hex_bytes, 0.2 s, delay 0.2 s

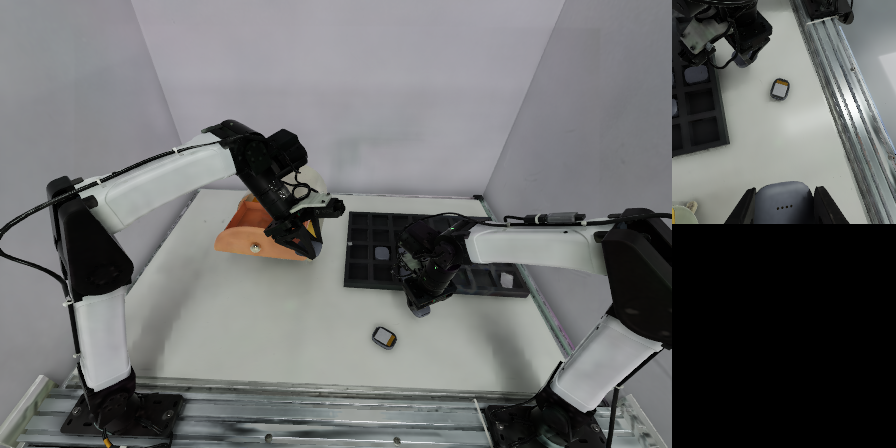R 214 607 412, -4 99 14, -92 2 -39, 43. L -38 417 411, 56 79 -24, -31 -6 -95, 40. Camera 672, 1 66 75, 100 -2 0

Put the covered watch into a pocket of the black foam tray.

7A77008098208028B79F18618009627C680B87AA21
